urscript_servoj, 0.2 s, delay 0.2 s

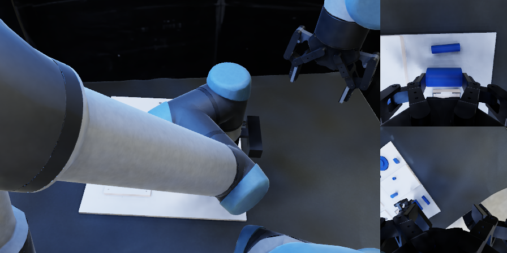R joints -204 -117 117 -90 -91 18, 326 -252 309, 0 -1 -100, -67 -74 1, 85. L joints -242 -78 126 -138 -90 38, 327 -84 51, 0 0 -100, -99 17 0, 54. Camera -101 42 717, 65 -9 -75, -12 -99 2
servoj([-3.5613, -2.0476, 2.0402, -1.5666, -1.5801, 0.3185]) # right
rq_move(0) # right
servoj([-4.2275, -1.3606, 2.2072, -2.4156, -1.5704, 0.6566]) # left
rq_move(92) # left

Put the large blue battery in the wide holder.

servoj([-4.1938, -1.4070, 2.2285, -2.3935, -1.5704, 0.6874]) # left
rq_move(212) # left
